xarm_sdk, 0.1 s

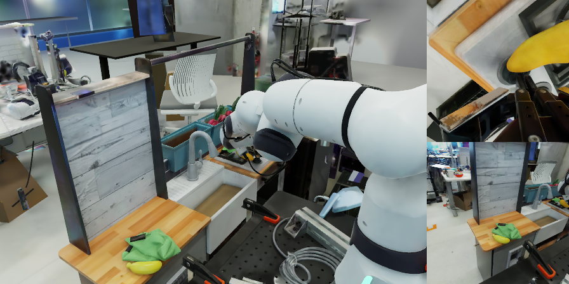R 592 -576 47, 13 -44 -89, 81 -47 35, 2. Camera -29 538 724, 55 -71 -44, -79 -61 0
arm.set_servo_cartesian([592.2, -576.2, 47.3, 158.5, 17.2, 53.4])
arm.set_gripper_position(20)

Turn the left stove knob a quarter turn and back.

arm.set_servo_cartesian([592.2, -576.2, 47.3, 158.4, 17.2, 53.3])
arm.set_gripper_position(0)
